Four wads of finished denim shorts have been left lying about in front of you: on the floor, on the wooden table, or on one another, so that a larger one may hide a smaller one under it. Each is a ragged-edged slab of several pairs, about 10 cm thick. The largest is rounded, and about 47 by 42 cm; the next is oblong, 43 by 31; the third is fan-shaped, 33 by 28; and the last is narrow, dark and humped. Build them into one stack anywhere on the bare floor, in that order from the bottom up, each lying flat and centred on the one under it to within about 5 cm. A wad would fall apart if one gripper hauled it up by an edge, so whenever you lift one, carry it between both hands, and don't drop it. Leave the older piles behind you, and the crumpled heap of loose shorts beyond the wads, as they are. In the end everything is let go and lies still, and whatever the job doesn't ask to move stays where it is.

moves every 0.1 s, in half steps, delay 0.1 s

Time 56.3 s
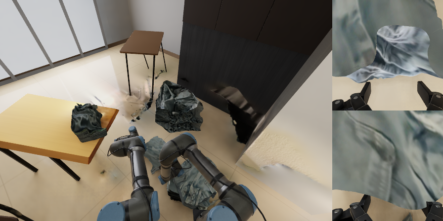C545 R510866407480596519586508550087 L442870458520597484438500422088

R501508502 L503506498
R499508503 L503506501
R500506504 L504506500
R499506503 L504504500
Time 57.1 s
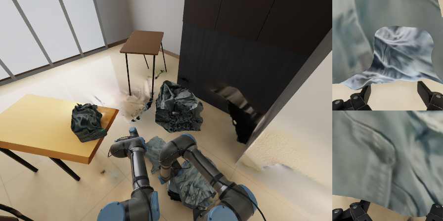C545 R509868408480596519586508550087 L443873457520597484438500422088

R498500504 L503492505
R498500504 L503492505
R498500504 L503494505
R498500504 L503494505
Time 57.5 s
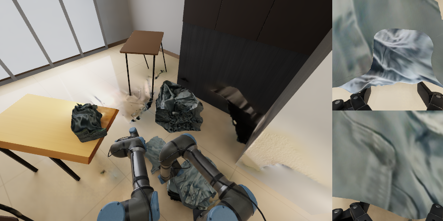C545 R509868409480596518586508550087 L444873456520597484438500422088

R496498505 L502494503
R496498505 L504494502
R495498508 L506494501
R495498508 L507494503
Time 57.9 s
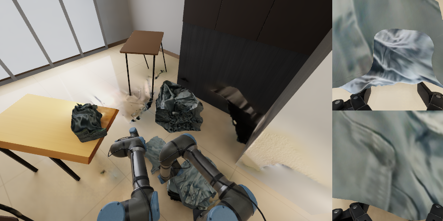C545 R509869409480596518586508550088 L444873456520597484438500422088

R494496509 L508494502
R492496510 L510494501
R492494510 L510494501
R492494510 L510496501
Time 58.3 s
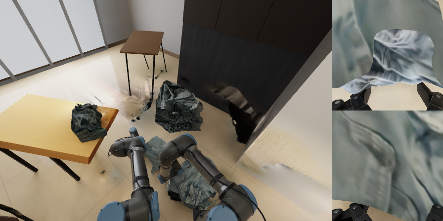C545 R509869409481597518586508550088 L444872456520597484438500421088

R500500500500500500500 L500500500
hold
hold
hold
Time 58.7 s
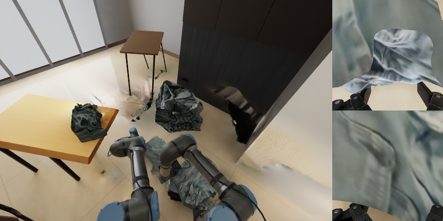C545 R509869409481597518586508550088 L444872456520597484438500422088

hold
R500498500500492500500
R500496500500486500500 L504500500
R498494501500488500500 L504500500
R496492505 L504500500
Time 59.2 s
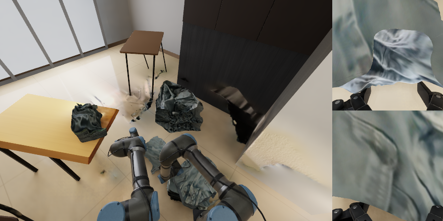C545 R509869409480597517584508554088 L444872456520597484438500422088

R493492507 L504500500
R492492510 L506500499
R490492511 L505500497
R490490511 L505500497
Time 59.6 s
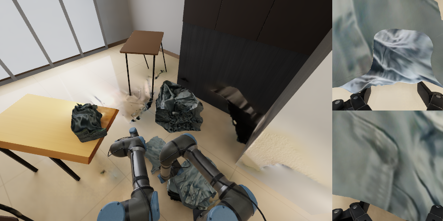C545 R509869408480597516583508555088 L444873456520597484438500422088

R490490511 L505500497
R490490511 L506500499
R490490511 L506500499
R492490510 L506500499
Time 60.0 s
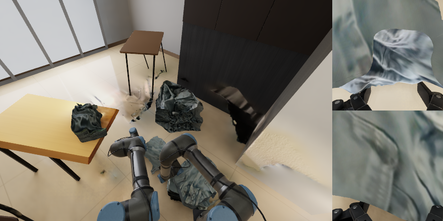C545 R509869408481597515583508555088 L444873456520597485438500422088

R492490510 L506500499
R490490511 L506500499
R490490511 L506500499
R490490511 L506500499
R489490512 L507502496
R487488513502496503500 L509502495500502500500
R487486513 L509500495
R487484513 L509498495
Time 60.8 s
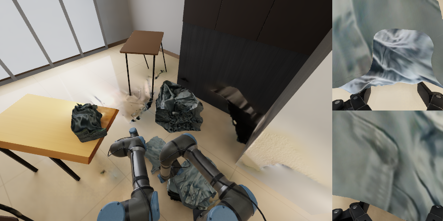C545 R509869408480597515583508555088 L444873456519597485438500422088

R487478513 L511492495
R488474515 L510488496
R486462516 L511474498
R486452516 L510464501
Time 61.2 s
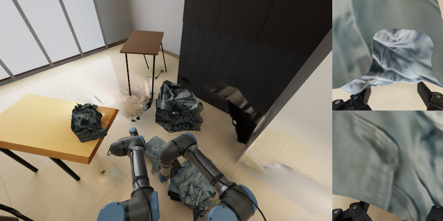C545 R509868408480597515583508556088 L444872455519597485438500422088

R486440516 L512452500
R484438517 L510450501
R486454516 L512466500
R486472516 L512484500
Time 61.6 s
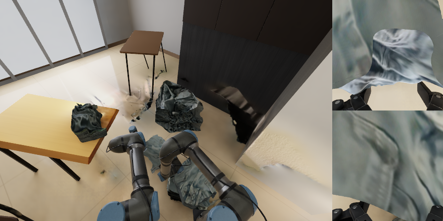C545 R509860408480597515583508556088 L444864456519597485438500422088

R486486516 L511498498
R486486516 L511498498
R486486516 L511498498
R486486516 L511498498
R486486516 L511498498
R486486516 L511498498
R487466513 L512476497
R490444511 L511454495
R498416508 L518428491
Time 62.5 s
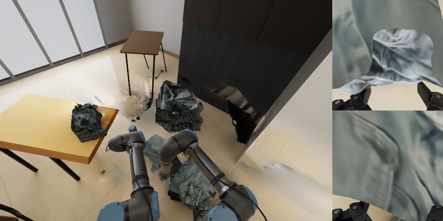C545 R509858408480597514583508556088 L444861455519597485438500422087

R503406505 L523416488
R524396492504496502500 L540406473499498498500
R537394484504494502500 L552400463
R556400472504492502500 L569408448499496498500
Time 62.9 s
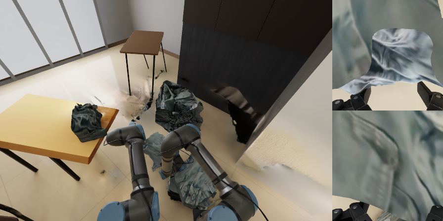C545 R514843405480597514582508557088 L447847452519597484438500421087

R561410469504494502500 L574414445502496499500
R567416463504492502500 L579422437500494500500
R568418465502492503500 L579422437499494498500
R568418462502492503500 L580424436499494498500
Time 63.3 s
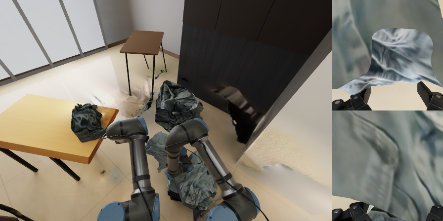C545 R527828397480597514580508560088 L459832441519597485441499419087

R568420462502494503500 L580426436501494497500
R568420462504492502500 L581424438502494499500
R569420464505492504500 L579424437501494497500
R571420463504492502500 L580424436499494498500
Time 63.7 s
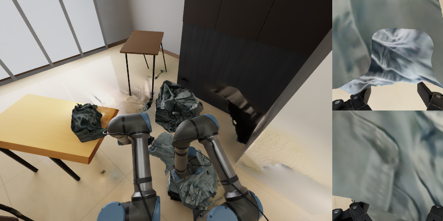C545 R541815388479597513577508563088 L472819429520597486445500416087

R571422463504492502500 L580426436
R567426463504492502500 L576428441502496499500
R562432467502494503500 L573432443501496497500
R550440474502494503500 L560444453501494497500
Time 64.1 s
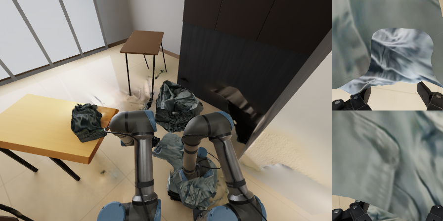C545 R556802380479597512574508567088 L484806418521597487448499414087

R541450479 L554452462
R528466485 L540468470
R521476489503498501500 L537474477502500499500
R518482491503496501500 L532482480
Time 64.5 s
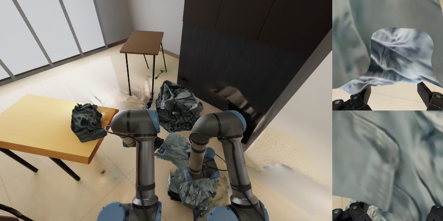C545 R564795375478597512573508568088 L491799411521597488450500413087

R519480493 L532482480499498498500
R519488493 L533490477
R518494491502496503500 L533496477
R520500490 L534500479502498499500
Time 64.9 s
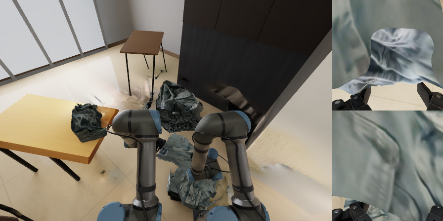C545 R568793372478597512572508569088 L496797407521597487452499412087

R520502490 L534500479
R520504490 L534504479
R520506490501496502500 L533506477
R519506488 L532508476501498497500
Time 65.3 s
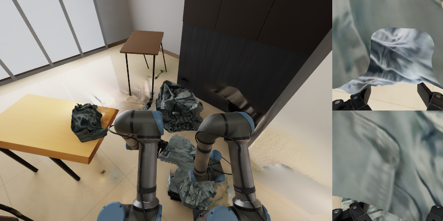C545 R573794369478597511571508570088 L500798404521597488453500412087

R519508488 L532508476
R519508488 L532508476
R520508490502496503500 L533510477
R519508488 L532510476499498498500
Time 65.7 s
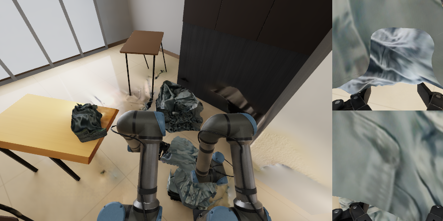C545 R578796367478597511570508571088 L504800400521597489454500411087

R517506489 L531510478
R518506491 L531508478
R520506490501496502500 L531508478
R521508489 L532508476499500498500
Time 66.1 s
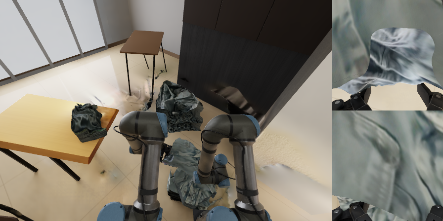C545 R581798364477597511569508572088 L507802397522597489455500411087

R519508488 L530508477
R519508488 L532510476499498498500
R520508490503496501500 L531510478
R521508489 L533510477
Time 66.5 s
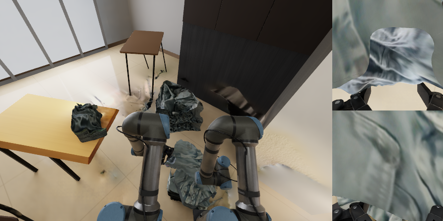C545 R586800361477597510568508573088 L512804393521597489456499410087

R520508490 L531508478501498497500
R520508490 L530508477
R520508490501496502500 L530508477
R521508489 L531508478
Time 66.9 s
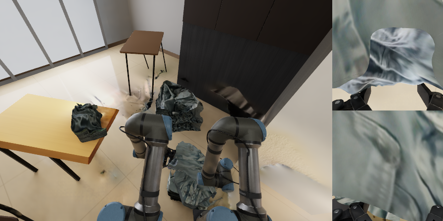C545 R591802358477597510567508574088 L516806389522597490458500409087

R519508488 L531508478499498498500
R519508488 L531508478
R519508488501498502500 L530508477
R521508489 L533508477
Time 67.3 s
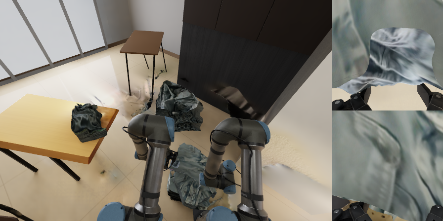C545 R595804356477597510566508575088 L520808385522597490459499409087

R519510488501496502500 L530508477501498497500
R519510488 L531508478
R518508487 L531508478
R519508486501496502500 L533508477
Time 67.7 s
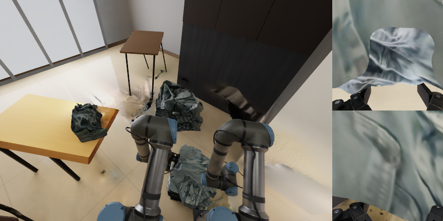C545 R600806353477597510565508576088 L524810382522597490460500408087

R520508487 L531508478499498498500
R519510488 L531508478
R519510488 L531508478
R520510487501498502500 L532508480
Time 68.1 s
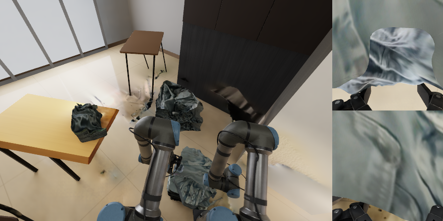C545 R604808350477597509564508577088 L528812378522597490462499408087

R520508487 L531506481502500499500
R517508489501496502500 L529508482
R514510489 L527508483501498497500
R513510490 L524510483
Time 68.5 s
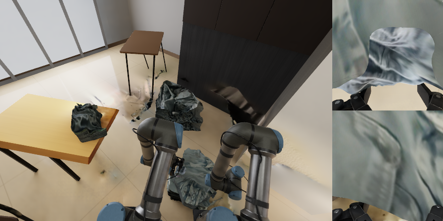C545 R609810348477597509563508577088 L532813374522597490462499407087

R511510491 L525506487
R510508494499498503500 L521506489
R509508495 L521504492
R504508495 L516506492
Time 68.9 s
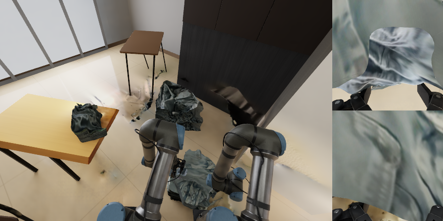C545 R611812346476597509562508578088 L535815372523597490463499407087

R500510500 L514508496
R498510501 L512510497502500499500
R498510501 L513508499
R499508498 L512506497
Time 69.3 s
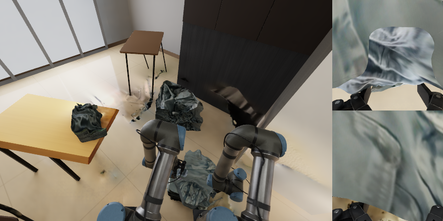C545 R612813345476597508562508578088 L536817371523597490463499407087

R498508501 L512506497
R498506501 L511506498
R498506501 L512504500
R497506499 L512504500
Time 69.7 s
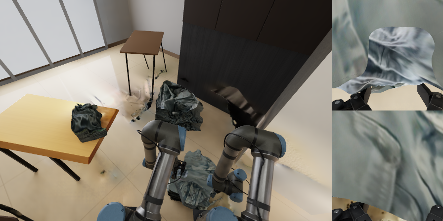C545 R613815345476597508562508578088 L536819371522597491464500407087

R498506501 L512502500
R497504502 L511502498
R497504502 L511502498
R496504500 L512502500
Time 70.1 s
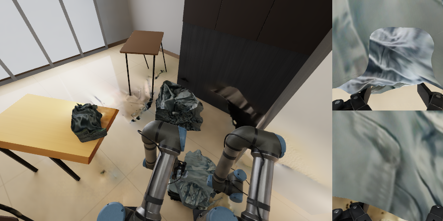C545 R613816345476597509562508578088 L536820370522597491463499407087

R498504501 L512502500
R498504501501498502500 L512502500
R497502502 L511500498
R496502500 L510500501
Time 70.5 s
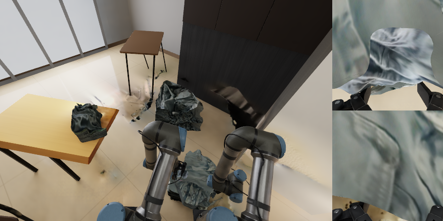C545 R614817345476597509562508578088 L537821370522597491463499407087

R496502500 L510500501
R496504500 L510502501
R496506500 L509502499
R495504503 L509502499
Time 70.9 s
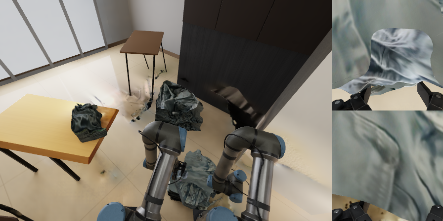C545 R614818345476597508562508578088 L537822370522597491463499407087

R495502503 L510500501
R495498503 L510498501
R495498503 L510496501
R494498501 L509498499
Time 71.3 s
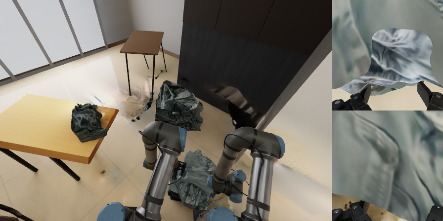C545 R614819345476597508562508578088 L537822370522597491463500407087

R494498501 L509498499
R494498501 L509498499
R494498501 L509496499
R494498501 L509496499
R496500500 L507498500
R497502502 L507500500
R498504501 L506502501
R498506501 L506502501
R502504499 L502502503
R505502497 L496500505
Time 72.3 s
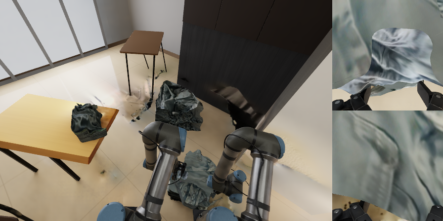C545 R614819345476597509562508578088 L537823370523597491463500407088

R513498494 L490500506
R517498494 L484500508
R525478494 L477480509
R528460492 L474460511
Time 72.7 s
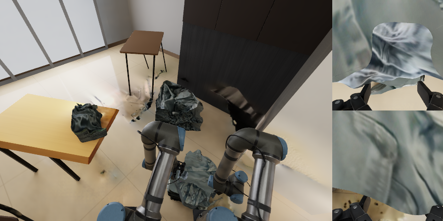C545 R616819344475597509561509579088 L535823371523597491463500407088

R530432491 L475428513
R525418491 L480414513
R514400496 L486404508
R503394498 L494404506
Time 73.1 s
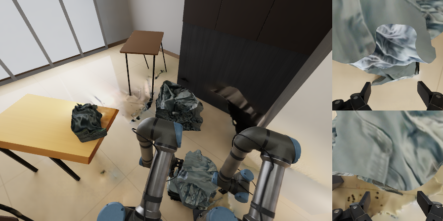C545 R620810342475597509561509579088 L531813372523597491463500407088

R473394510503494501500 L485400507502496499500
R449396520503490501500 L471396511
R421408532503486501500 L448404515501492497500
R414416537503486501500 L438412517500492496500
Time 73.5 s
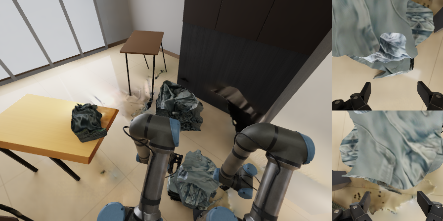C545 R615788344475596509558508581088 L526793373524597491465500406088

R406424537504484502500 L429418518500492496500
R406424537504482502500 L429416518501492497500
R406424537503482501500 L429418518501492497500
R406424537503484501500 L429418518501492497500
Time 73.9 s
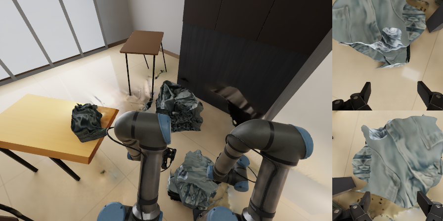C545 R598774351473596508549507587088 L514778376526596492470500405088

R406424537503484501500 L429418518501492497500
R406424537504484502500 L429416518501492497500
R406424537506484501500 L429418518501490497500
R407424536506484501500 L427418519501492497500
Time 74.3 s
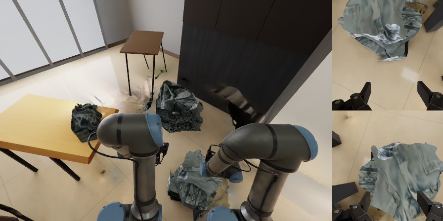C545 R581760358472596507540505592088 L500764379528596493475501403088

R404424536503484501500 L426418518501492497500
R406424537503482501500 L428418516502492496500
R406424537503482501500 L429418518502492496500
R408424538504482502500 L427418519501492497500
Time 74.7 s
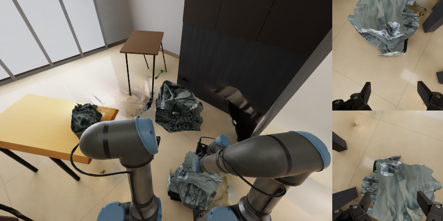C545 R563747365471595506530503595088 L487749382531595495481501402088

R408422538504484502500 L427418519501492497500
R406422537504484502500 L427416519501490497500
R406424537503484501500 L429418518501490497500
R406424537503484501500 L427416519501492497500
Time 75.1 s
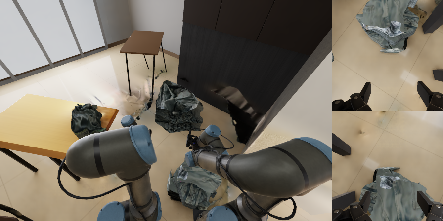C545 R546733372469595505519502598088 L474735385533594496486501401088

R406424537504484500500 L426418518501492497500
R406424537506484501500 L426416518502492496500
R407424536503484501500 L426418518501492497500
R407424536503484501500 L429418518501492497500
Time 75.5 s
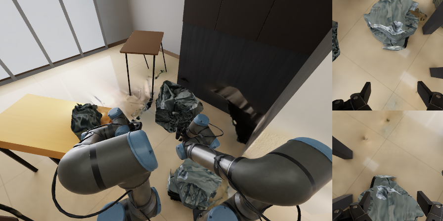C545 R529719379468595504509499600088 L460720387535594498492501400088

R406422535503482501500 L426418518501492497500
R407424536504482502500 L428418516501492497500
R407424536504482502500 L426416518502492499500
R406426537503484501500 L428416516502492499500
